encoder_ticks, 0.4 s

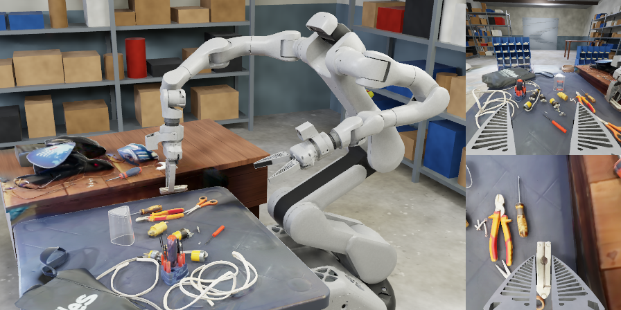R joints 40 -27 -113 -65 160 -45 -50, 576 -115 70, 8 7 -99, -3 -100 -7, 27. L joints 127 -2 -8 -164 -6 16 -7, 349 247 232, 94 -3 -33, -3 -100 1, 119. Camera 989 1682 864, -33 -88 -34, -94 35 0
2507,1740,761,1308,3870,1535,1477,27,3492,2020,1952,185,1977,2232,1972,119

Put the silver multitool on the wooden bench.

2548,1694,763,1242,3895,1528,1444,20,3492,2020,1952,185,1977,2232,1972,119
